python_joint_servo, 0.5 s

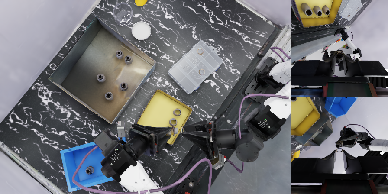R joints 86 85 58 -3 42 -110, 164 92 246, 71 59 -38, -21 70 69, 27. L joints -8 93 82 -84 50 -33, 217 130 236, -18 -76 -63, 53 -61 59, 25. Camera 274 166 1027, 8 -11 -99, -80 -59 0
right.servo_j([1.509, 1.489, 1.005, -0.052, 0.734, -1.918])
right.gripper.move(0.027)
left.servo_j([-0.143, 1.632, 1.423, -1.471, 0.873, -0.582])
left.gripper.move(0.025)

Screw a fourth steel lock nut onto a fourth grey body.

right.servo_j([1.509, 1.489, 1.005, -0.063, 0.734, -1.918])
right.gripper.move(0.000)
left.gripper.move(0.000)
